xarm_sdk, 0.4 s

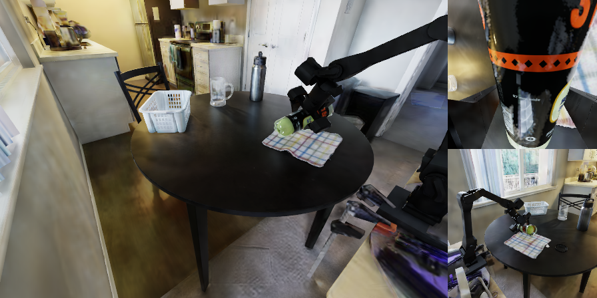R 415 -49 101, 46 -29 -84, -85 13 -51, 71. Camera 66 591 410, 66 -51 -56, -61 -79 0
arm.set_servo_cartesian([414.7, -48.8, 101.4, -148.9, -11.2, -105.1])
arm.set_gripper_position(704)

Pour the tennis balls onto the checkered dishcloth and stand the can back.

arm.set_servo_cartesian([405.7, -79.5, 69.0, -157.3, -2.0, -113.8])
arm.set_gripper_position(597)
